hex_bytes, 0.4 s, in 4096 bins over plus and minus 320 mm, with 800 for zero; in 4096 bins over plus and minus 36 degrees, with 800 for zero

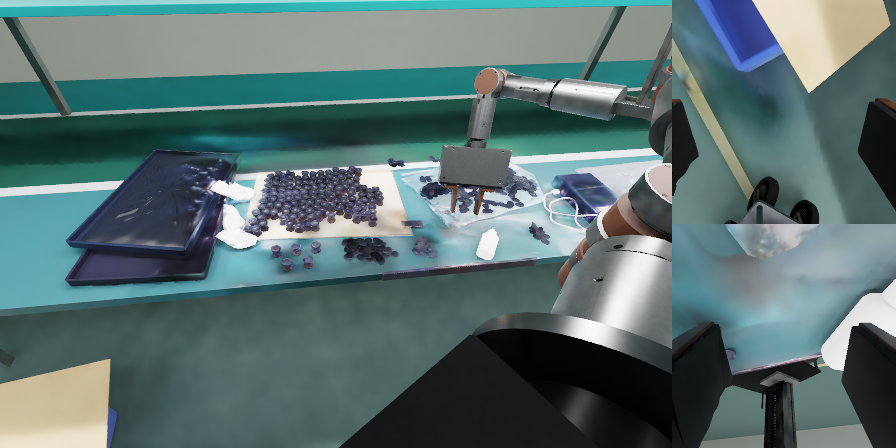R 318 505 600, -5 91 -42, 98 -4 -20, 46. L -657 617 51, -15 97 19, 24 -15 96, 72. Base. Head -35 43. Camera 582, 0 68 73, 100 0 0

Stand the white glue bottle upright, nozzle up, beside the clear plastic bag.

7689888A29FC6FBAF059480080080080080080000A8008007F8800800
